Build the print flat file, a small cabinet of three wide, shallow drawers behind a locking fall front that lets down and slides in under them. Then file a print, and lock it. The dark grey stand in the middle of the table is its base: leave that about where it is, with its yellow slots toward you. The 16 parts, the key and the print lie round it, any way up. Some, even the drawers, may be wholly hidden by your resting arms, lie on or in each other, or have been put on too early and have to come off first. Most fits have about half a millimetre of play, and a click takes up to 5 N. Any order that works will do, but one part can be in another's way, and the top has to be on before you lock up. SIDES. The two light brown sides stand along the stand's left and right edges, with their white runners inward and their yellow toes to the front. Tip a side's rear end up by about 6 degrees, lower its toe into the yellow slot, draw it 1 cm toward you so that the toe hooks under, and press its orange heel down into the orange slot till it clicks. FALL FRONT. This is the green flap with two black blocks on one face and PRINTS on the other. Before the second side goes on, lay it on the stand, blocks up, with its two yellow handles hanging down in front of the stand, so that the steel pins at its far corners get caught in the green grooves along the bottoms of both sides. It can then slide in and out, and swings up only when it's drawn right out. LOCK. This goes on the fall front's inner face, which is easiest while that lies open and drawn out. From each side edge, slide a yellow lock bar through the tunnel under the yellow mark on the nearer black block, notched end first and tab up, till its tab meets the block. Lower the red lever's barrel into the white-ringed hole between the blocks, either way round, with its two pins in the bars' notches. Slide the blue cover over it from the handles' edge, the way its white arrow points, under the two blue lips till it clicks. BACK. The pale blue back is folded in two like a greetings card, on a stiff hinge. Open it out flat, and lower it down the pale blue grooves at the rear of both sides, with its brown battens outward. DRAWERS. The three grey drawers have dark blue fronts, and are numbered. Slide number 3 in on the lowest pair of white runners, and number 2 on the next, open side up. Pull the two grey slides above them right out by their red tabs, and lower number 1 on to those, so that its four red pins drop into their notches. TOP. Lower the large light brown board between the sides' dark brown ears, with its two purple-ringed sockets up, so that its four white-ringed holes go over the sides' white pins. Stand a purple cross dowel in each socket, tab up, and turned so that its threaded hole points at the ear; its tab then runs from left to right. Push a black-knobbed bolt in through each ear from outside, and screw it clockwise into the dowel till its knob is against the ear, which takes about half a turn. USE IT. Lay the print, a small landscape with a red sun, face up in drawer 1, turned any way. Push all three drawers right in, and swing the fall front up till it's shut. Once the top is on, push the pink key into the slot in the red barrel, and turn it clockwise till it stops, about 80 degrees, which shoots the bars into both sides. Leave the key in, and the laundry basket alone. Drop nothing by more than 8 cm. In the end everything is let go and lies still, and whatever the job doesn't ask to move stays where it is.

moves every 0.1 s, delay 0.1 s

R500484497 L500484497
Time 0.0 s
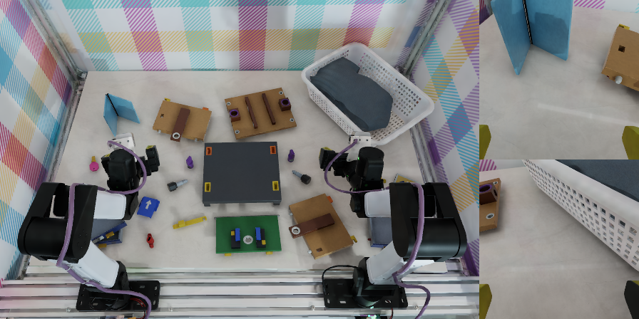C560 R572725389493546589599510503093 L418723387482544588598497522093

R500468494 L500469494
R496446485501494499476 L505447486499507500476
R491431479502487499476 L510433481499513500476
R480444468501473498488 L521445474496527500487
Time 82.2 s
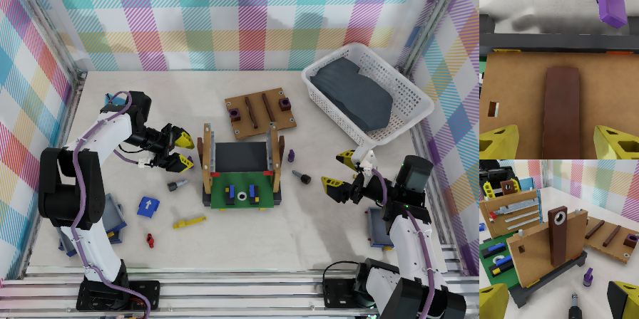C560 R552695358422521559560499580069 L465712375577564500498502600071

L501440501503501501519
L501427492500502502500
L500437477502511511500
L500455466506519520500
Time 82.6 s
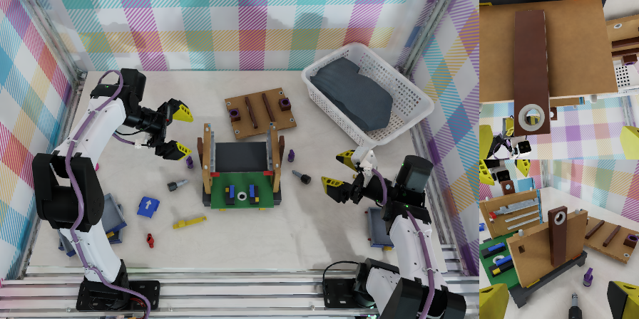C560 R552695358422521559560499580069 L466689381577563508499489599090

L497484457508527528500
L496503454510531534500
L492513457512534536500
L490514462515535537500
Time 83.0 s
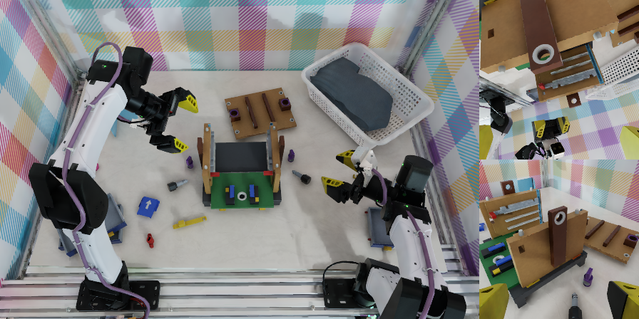C560 R552695358422521559560499580069 L469682373561579500530476592090

L495511466519536536500
L499509469523537535500
L513505472525537534500
L523504475525536533500
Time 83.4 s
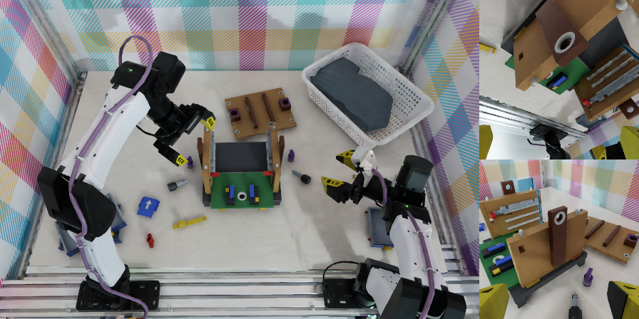C560 R552695358422521559560499580069 L475683364537593501569472567090

L532507480524535534500
L535508486524534534500
L534526492525531533500
L532546494526529533500
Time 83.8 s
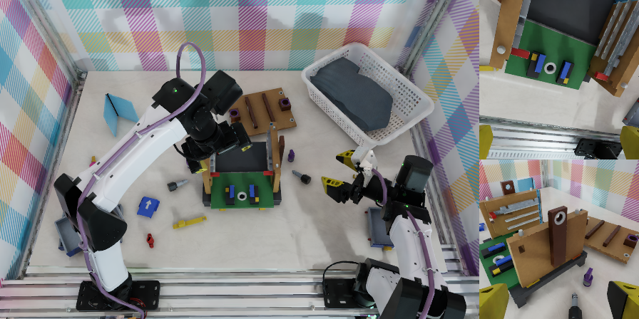C560 R552695358422521559560499580069 L492681354519597514594478527090

L518567500522521527500
L513578510520514520500
L506577517516507512500
L505567522515503506500
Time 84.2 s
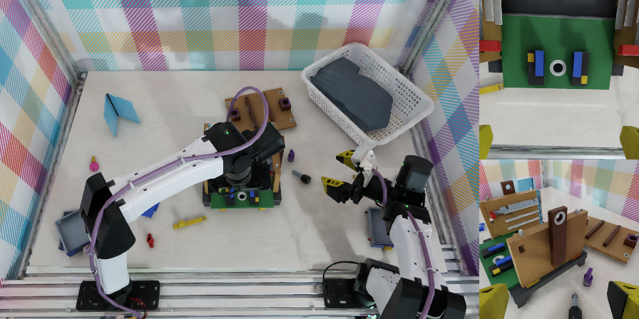C560 R552695358422521559560499580069 L497704348501598522600498505090

L507550521513502502500
L506540520512501502500
L504533519510500503500
L500533518508500505500
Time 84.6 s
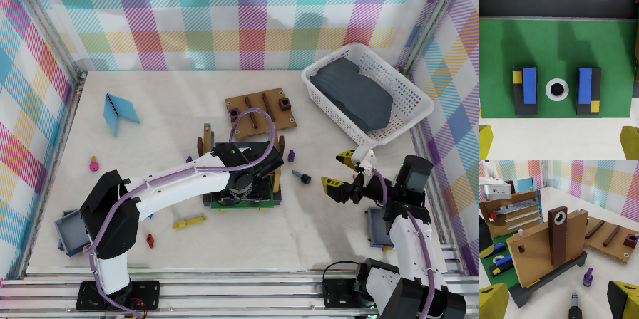C560 R552695358422521559560499580069 L499715351504596528600495504090

L497534517506500506500
L495535515506500507500
L492528513505499507500
L491522511505499507500
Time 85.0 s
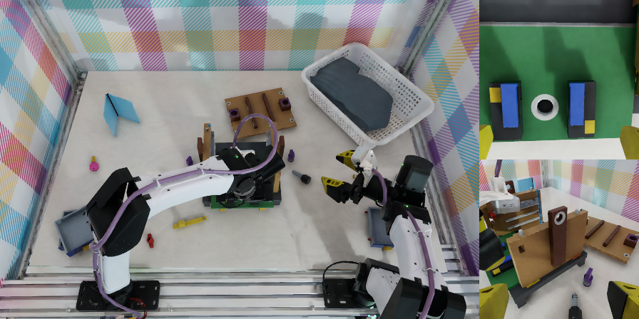C560 R552695358422521559560499580069 L501722353505596529600494502090

L490516509505499507500
L490515507505499508500
L488516506504499508500
L488515506504499508500
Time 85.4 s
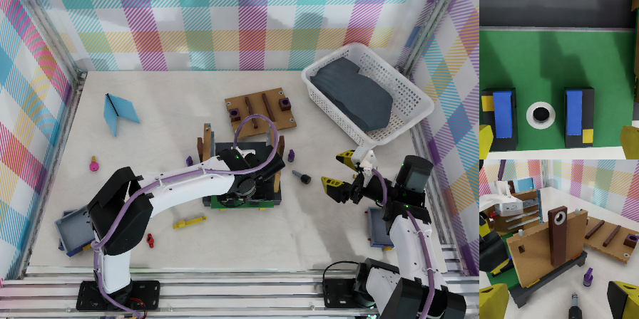C560 R552695358422521559560499580069 L501722354506595530600493502090

L489514505503499508500
L492508505503499506500
L496502504503500503500
L497501502
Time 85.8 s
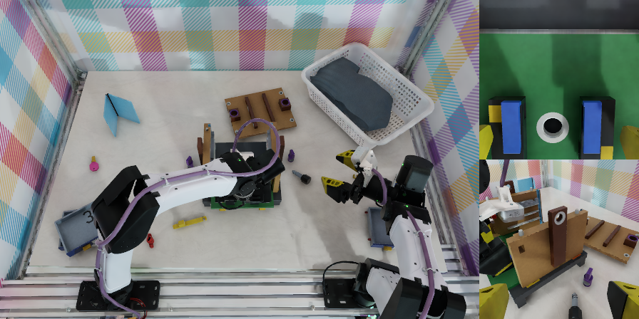C560 R552695358422521559560499580069 L499725355500594533600499503090

hold
hold
hold
hold
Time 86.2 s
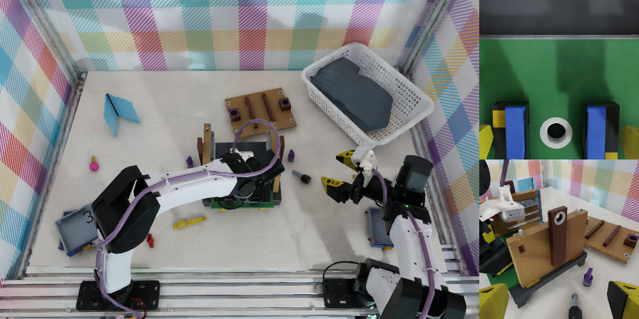C560 R552695358422521559560499580069 L499726356499594534600500503090

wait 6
L500500498499500500495
L500500498499500500495
L500500498499500500495
L500500498499500500495
L500500498499500500495
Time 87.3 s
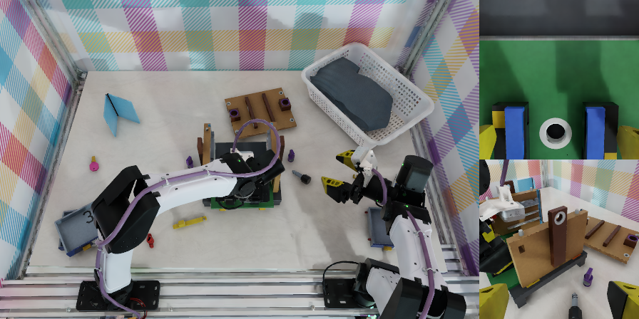C560 R552695358422521559560499580069 L499726356499594534600500503084

L500500498499500500495
L500500500500500500495
L500500500500500500495
L500500500500500500495
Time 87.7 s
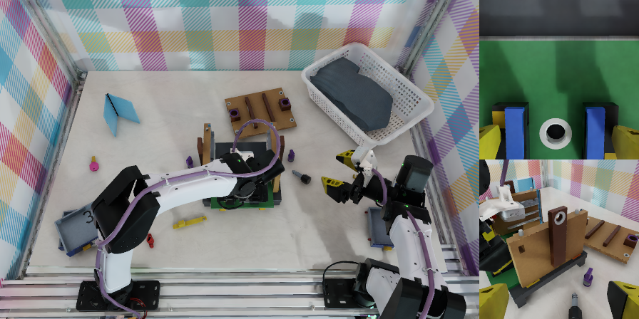C560 R552695358422521559560499580069 L499725356499594534600500503077

L500500500500500500495
L500500500500500500495
L500500500500500500495
L500500500500500500495
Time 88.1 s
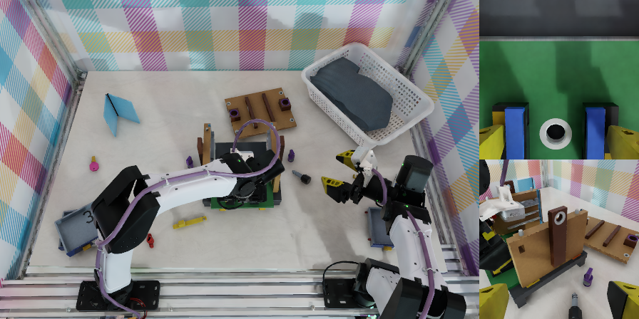C560 R552695358422521559560499580069 L499725356499594534600500503070

L500500500500500500495
L500500500500500500495
L500500499500500500495
L501500499500500500495
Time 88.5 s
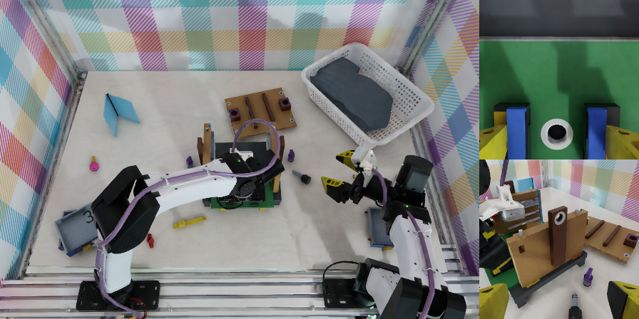C560 R552695358422521559560499580069 L498725356499594534600500503066

L501500500500500500495
L500500500500500500495
L500499501500500500508
L500499502
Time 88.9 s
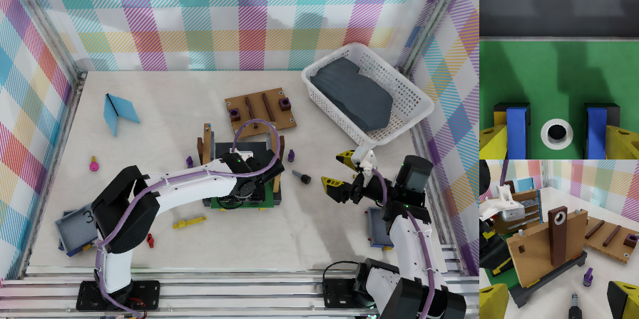C560 R552695358422521559560499580069 L498725356499594534600500503066

L500499503
L500499502
L500499502
L500499495
L500499488
L500499482
L499499477
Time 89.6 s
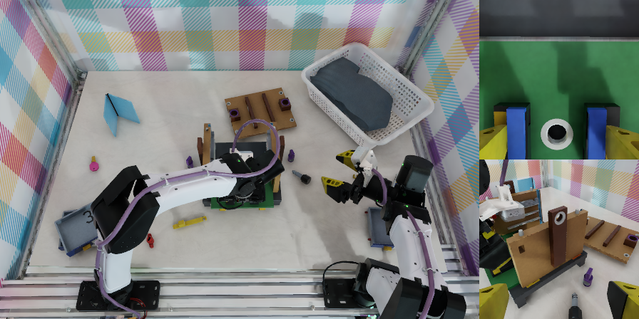C560 R552695358422521559560499580069 L498725356499593536600500503066

L500499472
L500499468497500499500
L500499472496500499500
L500499475496500499500
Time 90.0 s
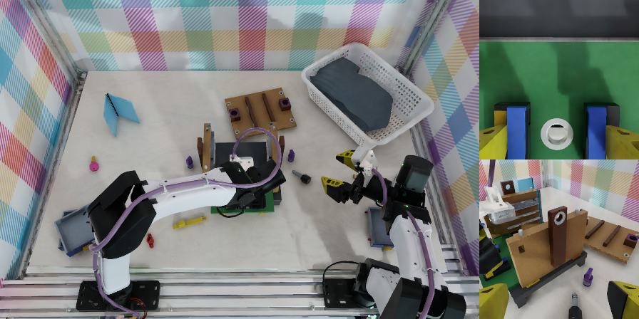C560 R552695358422521559560499580069 L499725351499592539600500503066

L500499477495500499500
L500500475495500499500
L500500475494501499500
L500500473494501499500
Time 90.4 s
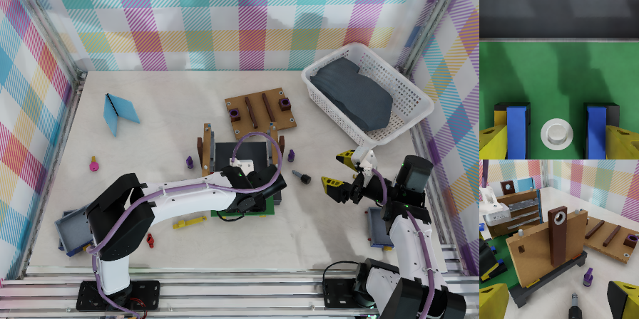C560 R552695358422521559560499580069 L499725350499592540600500504066

L499500473493501499500
L499501472492501499500
L500500474492501499500
L500500476492501499500
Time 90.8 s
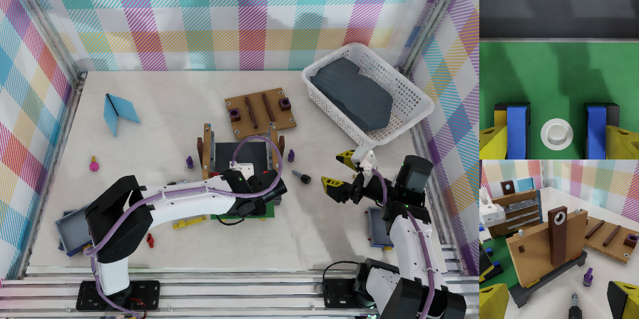C560 R552695358422521559560499580069 L499725348499592540600499504066

L499500477492501499500
L499500478492501499500
L499500479492501499500
L499500479492501499500
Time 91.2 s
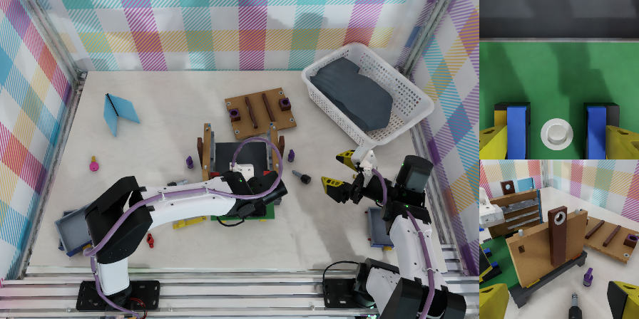C560 R552695358422521559560499580069 L499725347499592540600499504066

L499500482493501499500
L499500488494500499500
L499500495497500500500
hold
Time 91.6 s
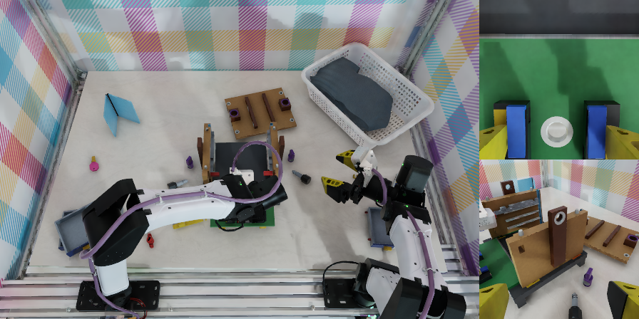C560 R552695358422521559560499580069 L499726342500594534600499503066

hold
hold
L500500500499500500517
L500500500499500500517
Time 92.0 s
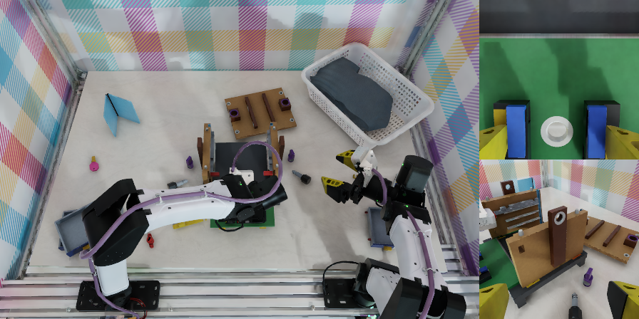C560 R552695358422521559560499580069 L499726341500595532600499502072

L500499504501500500510
L498499507503499501500
L499499507503499501500
L499499506503500501500
L500491502503500501500
L500482498503500501500
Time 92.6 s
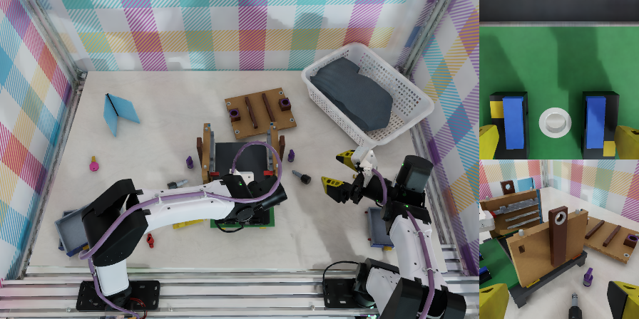C560 R552695358422521559560499580069 L499726340501595531600498502082

L500477497504500501500
L504472498505500499500
L507474502506500497500
L508477506506500495500
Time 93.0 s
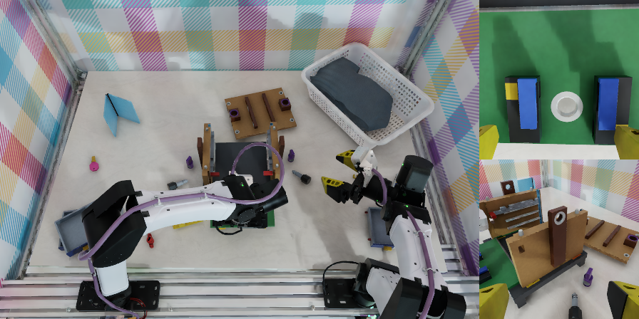C560 R552695358422521559560499580069 L497724337496596528600503502082

L507481508506499495500
L508483509507499495500
L509484509507499495500
L509484510507500495500
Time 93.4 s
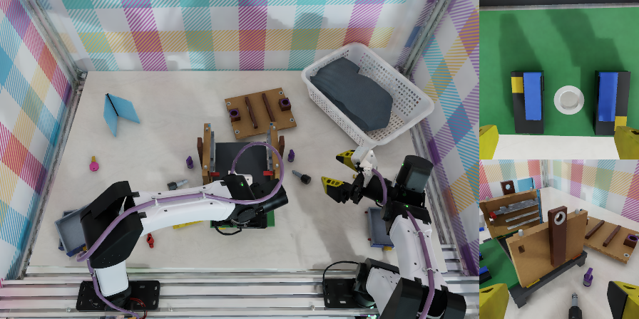C560 R552695358422521559560499580069 L496723337496596528600503502082

L509485509507500495500
L507489508506500496500
L506494506504500498500
L505498505
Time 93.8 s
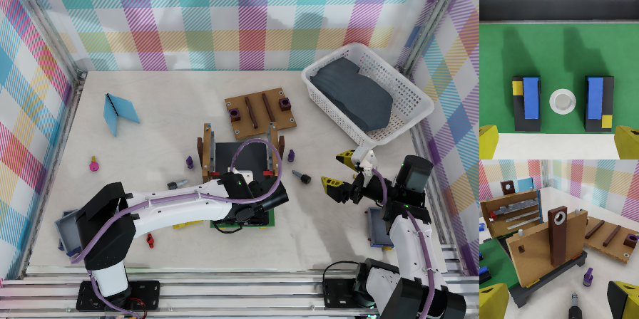C560 R552695358422521559560499580069 L498719338499595532600500502082

L504500503
L502503501
L501504500
L501504500
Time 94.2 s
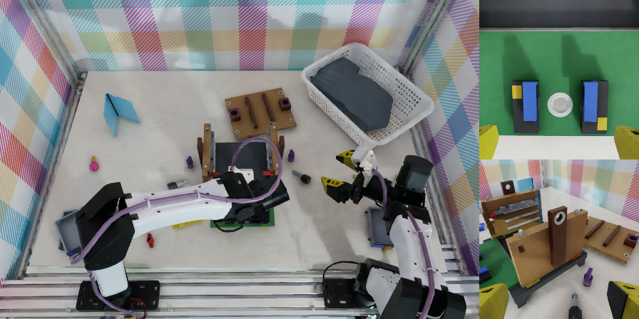C560 R552695358422521559560499580069 L498718339499594534600500502082

L501504500
L501504500
L500504499
L500504499
L499504499
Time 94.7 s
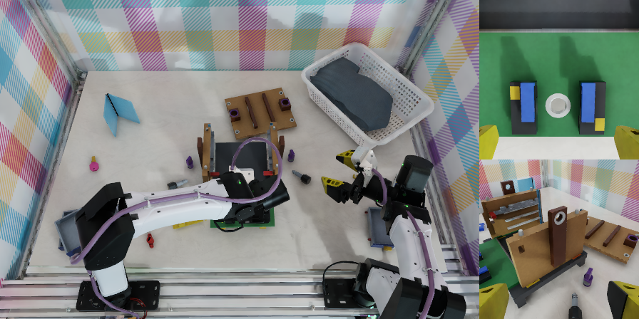C560 R552695358422521559560499580069 L499718339500594534600499502082

L499504499
L484505497501498501460
L469507495503495502460
L447507491505491502478
L437497492509487499500
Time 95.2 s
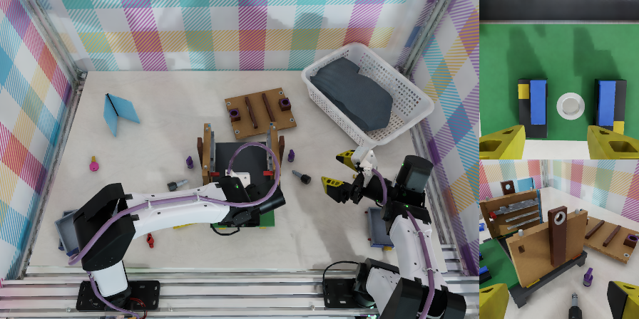C560 R552695358422521559560499580069 L491723337494594534600504505042

L434497494512485497500
L435503496513484497500
L441511497511485498500
L446514499510486499500
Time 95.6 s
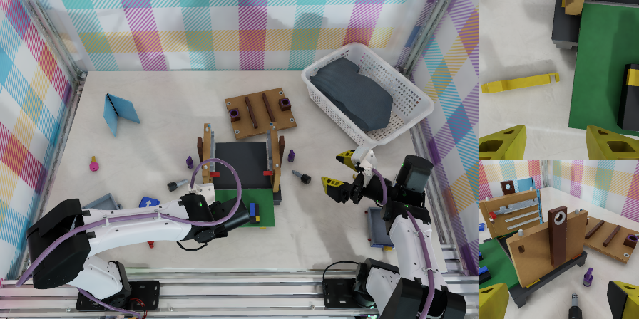C560 R552695358422521559560499580069 L470725332490591541599503517042

L459510502509488498500
L468508502508490498500
L481502504507493497500
L489499504505495498500
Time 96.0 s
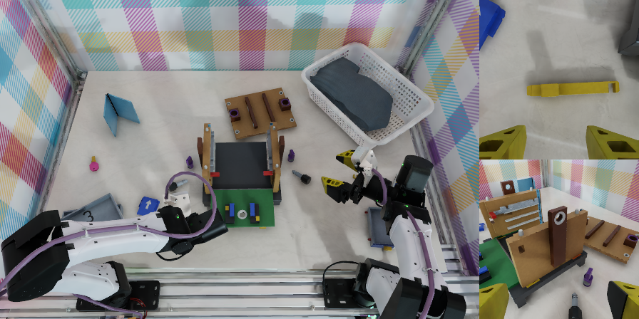C560 R552695358422521559560499580069 L459729331486588545597502525042

L494497504504497498500
L495497504503497499500
L494498503502498499500
L493498502
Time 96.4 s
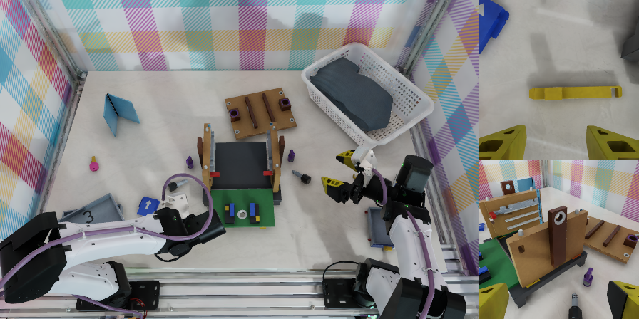C560 R552695358422521559560499580069 L459729331487587547596500527042

L493498501
L496499501
L497500500
L498501500
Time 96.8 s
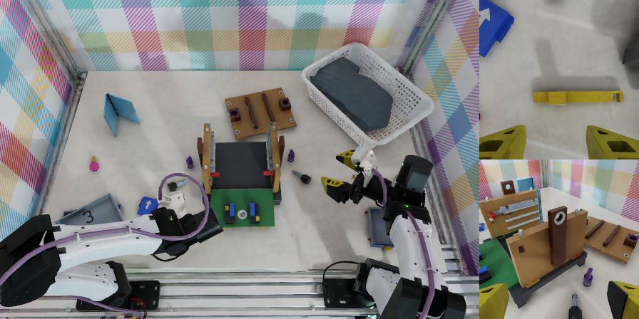C560 R552695358422521559560499580069 L458728332487587548596498528042

hold
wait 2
L498507505
L497513509500500501500
L497516511
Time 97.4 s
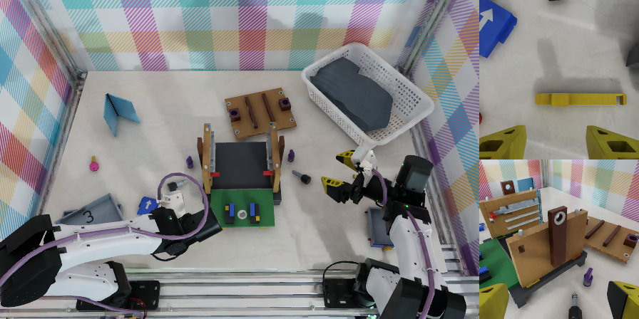C560 R552695358422521559560499580069 L456729333486587548595499530042

L502516510
L505511508
L505510507
L504509506
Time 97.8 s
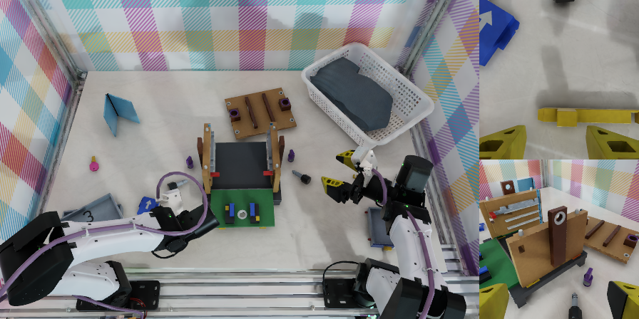C560 R552695358422521559560499580069 L455733336486586548595499530042

L503511505
L503512505
L503512505
L503511504
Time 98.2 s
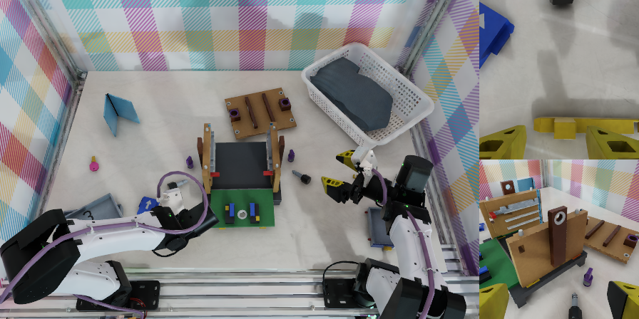C560 R552695358422521559560499580069 L455735337485586549595499530042

L504508502
L505506501
L505505500
L503505500
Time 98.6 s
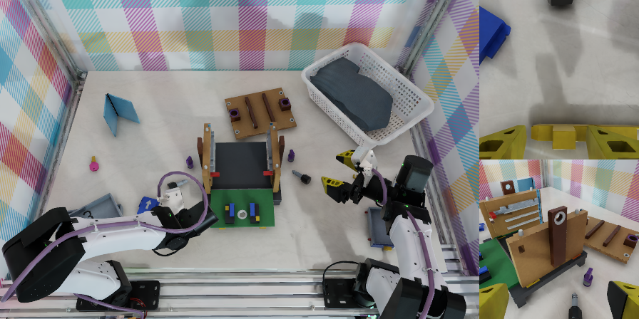C560 R552695358422521559560499580069 L455736338486586549595498530042

L503505499
L503505499
L503504498
L503503498
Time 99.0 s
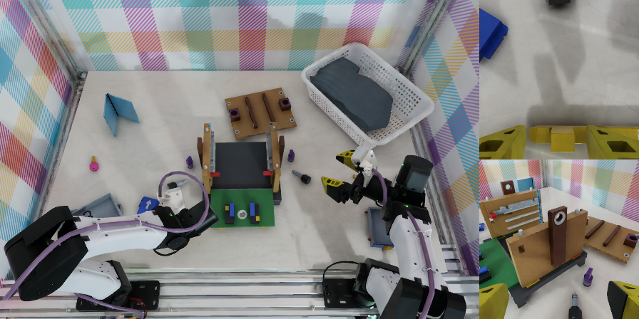C560 R552695358422521559560499580069 L455737338485586549596500529042

L503501499
L502501498
L502501498
hold
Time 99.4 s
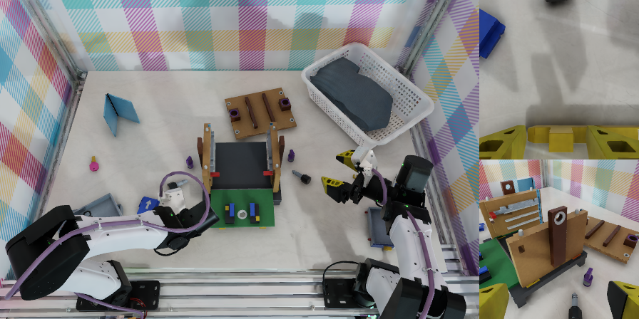C560 R552695358422521559560499580069 L455737338486586548596500528042

hold
hold
hold
L500500500500499500460
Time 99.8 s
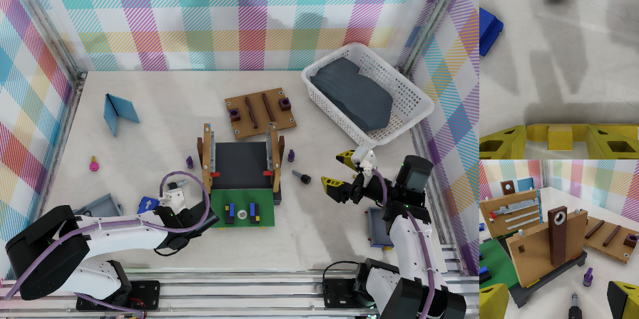C560 R552695358422521559560499580069 L456737338486587548596499528042

L500500500500499500460
L500499500501499500481
L500499500500499500486
L499499501500499500486
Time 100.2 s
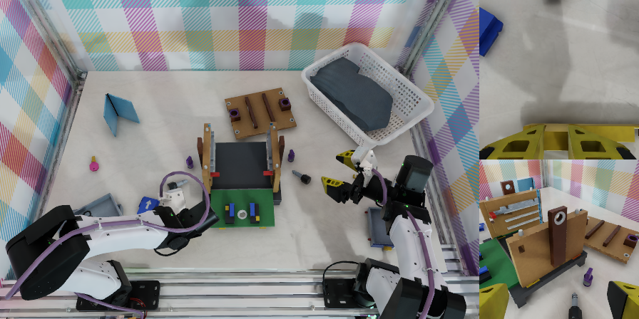C560 R552695358422521559560499580069 L456737338486587548596499529015

L499499501500499500486
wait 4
L501491501
L501482501
L503470501
L502461501501501499490
L505449502501505500490
L506441503500509502490
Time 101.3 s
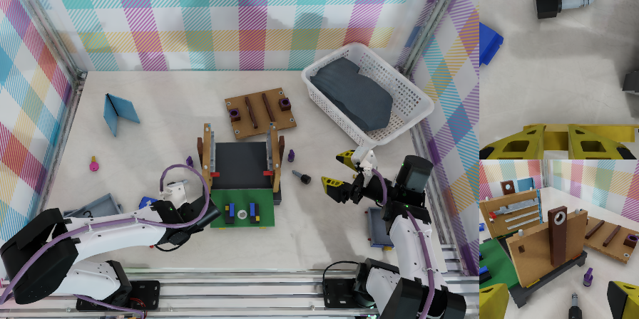C560 R552695358422521559560499580069 L458728340489586550596496529015

L512450506500515505490
L516463507500521506490
L513492504499520507490
L512511503498519507490
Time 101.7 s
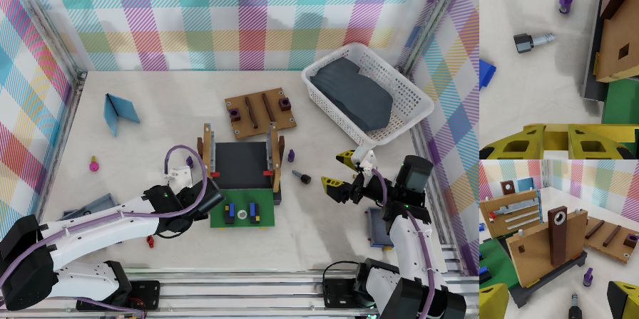C560 R552695358422521559560499580069 L464715343495585553599497516015

L511520503499514505490
L511523503500510502490
L510522502501507500490
L510520503501505498490
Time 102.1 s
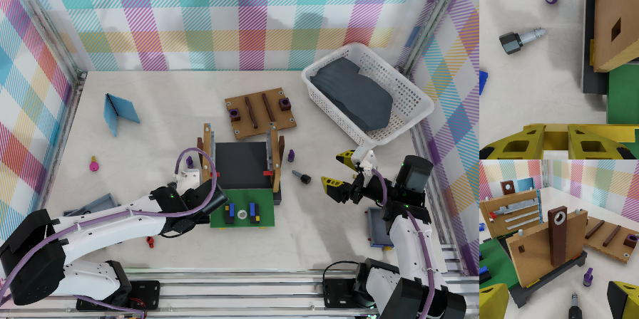C560 R552695358422521559560499580069 L465721344494586551600503506015

L509513503501504498490
L508507502501503498490
L507503502502503498490
L505502501501503498490
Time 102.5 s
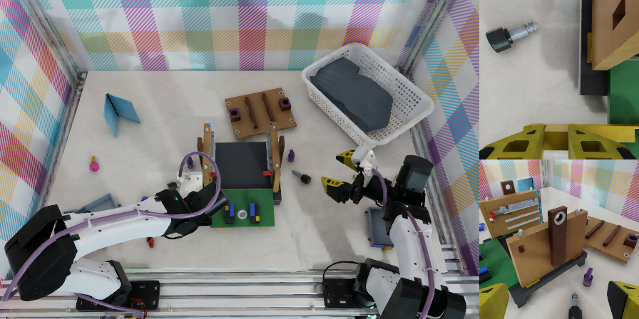C560 R552695358422521559560499580069 L466724344495586551600503506015

L504502500501503498490
L503503500
L503502500
L503500500
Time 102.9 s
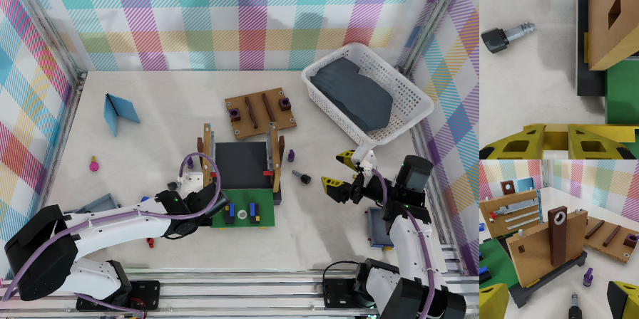C560 R552695358422521559560499580069 L467725344496586552600502504015

L502499500
hold
hold
hold
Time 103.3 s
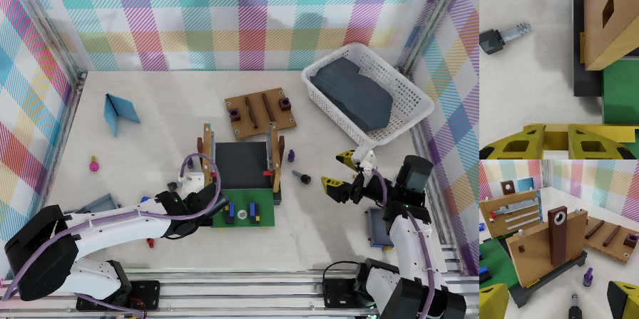C560 R552695358422521559560499580069 L467725344497585552600501503015

hold
hold
hold
hold
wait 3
